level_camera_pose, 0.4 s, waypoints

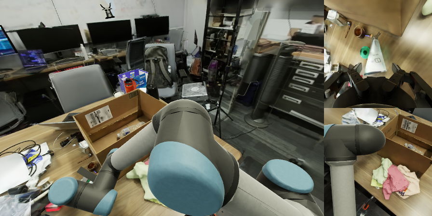R -397 699 312, -25 89 37, 86 38 -34, 85. Camera 765, -3 59 81, 100 5 0
R401675328475589537586538466085

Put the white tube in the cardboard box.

R399680331475589537586538466085
